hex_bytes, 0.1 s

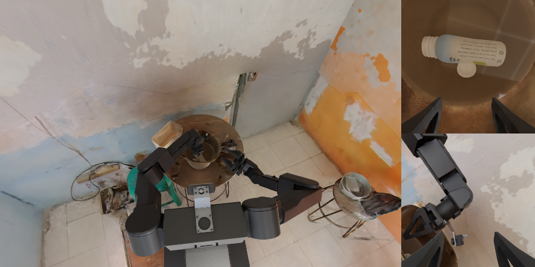R 108 1068 579, -85 -37 38, 51 -77 38, 57. L -66 1193 670, -2 100 -5, 60 -3 -80, 56. Camera 1325, -2 83 56, 100 3 0

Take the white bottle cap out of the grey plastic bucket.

81080781282882E7D26B68158058137E37CC8106BE
